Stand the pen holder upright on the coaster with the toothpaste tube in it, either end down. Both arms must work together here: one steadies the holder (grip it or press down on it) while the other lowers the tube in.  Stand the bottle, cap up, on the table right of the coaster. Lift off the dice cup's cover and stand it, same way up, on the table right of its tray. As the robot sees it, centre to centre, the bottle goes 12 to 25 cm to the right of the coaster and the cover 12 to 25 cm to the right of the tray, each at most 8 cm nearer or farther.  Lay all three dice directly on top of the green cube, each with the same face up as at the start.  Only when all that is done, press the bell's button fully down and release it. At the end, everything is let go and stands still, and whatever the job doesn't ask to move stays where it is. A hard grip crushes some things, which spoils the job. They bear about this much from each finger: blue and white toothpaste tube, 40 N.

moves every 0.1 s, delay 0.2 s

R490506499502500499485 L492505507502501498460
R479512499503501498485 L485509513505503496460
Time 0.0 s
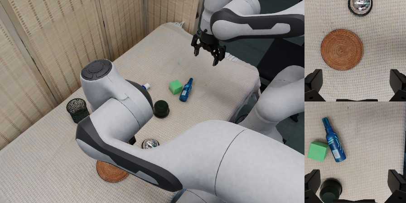C556 R556678420504600496573494432085e640589344 L471677331503600500575498434085e556590251

R459525497506502495488 L470519526509505492460
R443536496507502493500 L459528537512507487463
R431545495508503491500 L449535545514509484472
R425549497508503489500 L443540550514510482481
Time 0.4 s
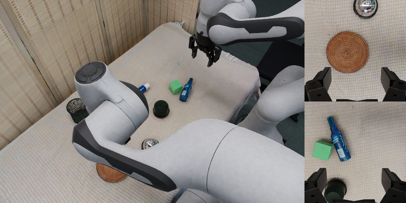C556 R549682420505600502572498431070e635588347 L466679335506599508573501432055e549587256

R423551499508503489500 L439542553513511482490
R421551501508503489500 L437543554512511483500
R420551501508504490500 L435543555512512483500
R419551502508504490500 L436542555512512483500
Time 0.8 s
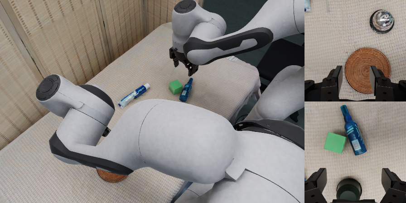C556 R529694417514598512571499430070e617583359 L452688348524594523567501426036e528583271

R418552502508505491500 L437542554512513481500
R417553501507505491500 L437541554512513481500
R419553500507505489500 L435542553512513481500
R419553499508505488500 L433543553512513481500
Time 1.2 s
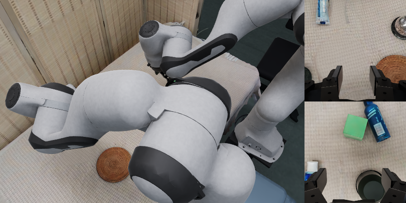C556 R507706417522595522569501428070e593586375 L437698363541586531560500420036e505590293

R418553500508506488500 L439540548511511482500
R416554500509506489500 L445537544510510484500
R423551502509506490500 L458529535508509487500
R430548504509505490500 L468521528507508490500
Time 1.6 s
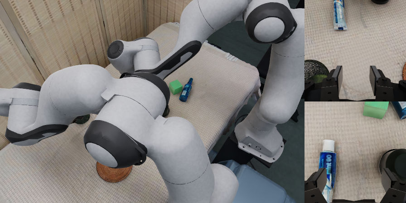C556 R486718415531591527567499426070e570600387 L421708376557574535553499415036e484607309

R445538505507505492500 L481510517505506493500
R457529506506504494500 L491502509504504496500
R475516507504503496500 L496498504503502497500
R489506508504502497500 L499496503502501498500
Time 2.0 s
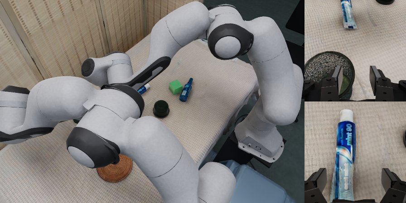C556 R469730414538587531565499424070e553616389 L414714381564569534548499412036e473620313

R496501507503502497500 L500497502502501498500
R499499506503501498500 L501499502502501497500
R499500504503501498500 L501499501502501497500
R500502503502501498500 L501500501502501497500
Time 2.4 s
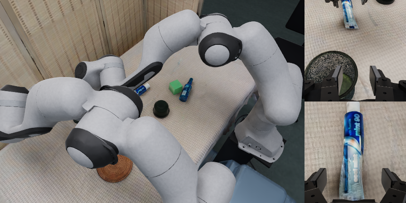C556 R467731415540586532564499423070e549622389 L414713381564569534548499412036e472622313

R501502503502501498500
R500503503502500498500 L499502502
R500503502 L499502502
R499503501 L499502502
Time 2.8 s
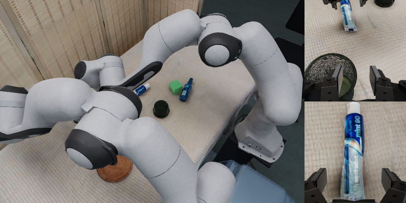C556 R467731416540586532563499423070e548622389 L414712381566567535548499412036e471622313

R499502501
hold
hold
hold
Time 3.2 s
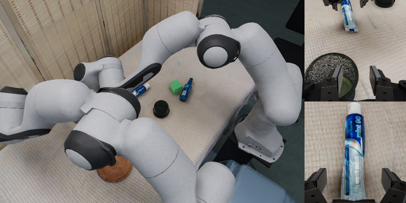C556 R467732416541585533564499423070e548623389 L414713382566567535547499412036e471624313

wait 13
R505507502500502500500 L504506500
R508514505 L507513502
R510524507500503500500 L510522504
R511533508500504500500 L512529508
